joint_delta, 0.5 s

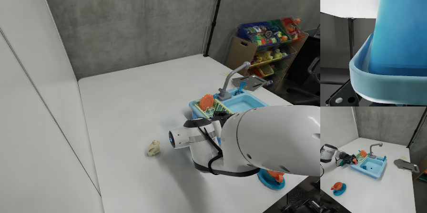R joints 54 79 -37 -83 -29 98 140, 559 -20 133, -7 -100 -6, 100 -7 0, 36. Camera 285 537 640, 66 -36 -66, -47 -88 2

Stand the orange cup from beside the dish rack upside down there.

R501495502496500498501464
